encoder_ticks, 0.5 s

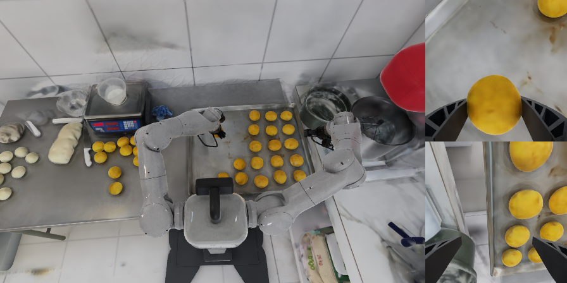R joints -123 37 76 -68 -68 -38 -39, 451 -544 134, 34 14 -93, -1 99 15, 89. L joints 151 83 -135 -82 -135 40 10, 515 -26 90, 29 -17 -94, -72 -69 -10, 66. Camera -164 -6 1200, 49 1 -87, -3 -100 -2
650,2470,2913,1278,1270,1620,1604,89,3771,2998,512,1120,514,2499,2166,66

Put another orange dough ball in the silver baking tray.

650,2470,2913,1278,1270,1620,1604,89,3838,3130,398,1140,391,2521,2288,64
